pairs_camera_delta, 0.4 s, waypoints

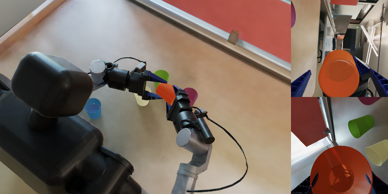R 105 -12 1261, -15 -60 78, -30 78 54, 74. L 75 -30 1268, 98 19 -8, 5 -58 -82, 103. Camera 1300, 0 -51 -86

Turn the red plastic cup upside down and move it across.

R: position x=+0 y=+0 z=+0 rotation rx=+0.0 ry=+0.1 rz=+0.0 grip=-4 | L: position x=+0 y=+1 z=+4 rotation rx=+0.2 ry=-0.9 rz=+0.7
